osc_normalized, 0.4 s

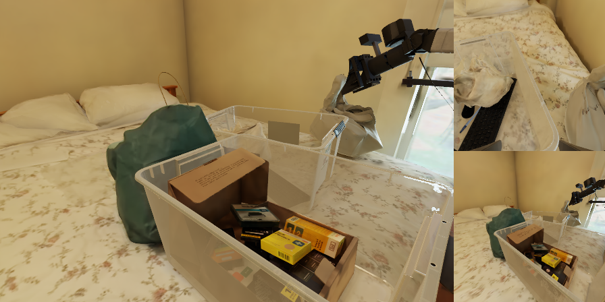R 453 -141 284, 86 -7 -51, -10 -99 -3, 73. Camera 107 766 449, 67 -61 -42, -67 -74 0

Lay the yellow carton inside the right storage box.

[-0.131, 0.330, -0.002, 0.002, 0.089, 0.079, -0.99]
